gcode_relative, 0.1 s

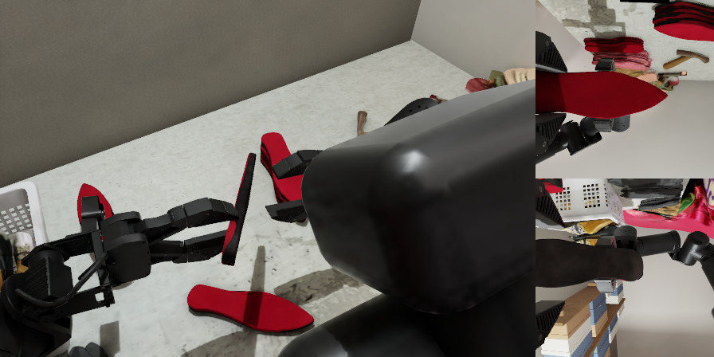R 381 -56 253, 9 99 14, 3 -15 99, 83. L 346 32 264, -9 -98 -15, 4 -15 99, 49. Camera -13 152 766, 61 -31 -73, -46 -89 0

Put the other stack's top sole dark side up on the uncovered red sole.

T1 G91 G1 X0.0 Y0.0 Z0.0 A0.0 B0.0 C0.0 S83.0
T2 G91 G1 X0.0 Y0.0 Z0.0 A0.0 B0.0 C0.0 S6.1
